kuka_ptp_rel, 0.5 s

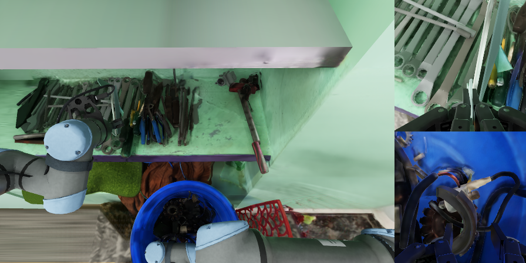R joints 0 -172 -83 -28 91 178, 125 84 -434, -3 -23 -97, -100 -1 3, 47. L joints -102 -95 -133 -9 107 -33, 496 307 140, 57 17 -81, 39 -92 9, 3. Camera 148 2 756, 48 1 -87, 4 -100 0

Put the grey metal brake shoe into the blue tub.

R: PTP_REL {A1 -0.04, A2 2.13, A3 -1.84, A4 -0.25, A5 0.00, A6 -0.04}
R: GRIP(46.4)
L: GRIP(0.3)
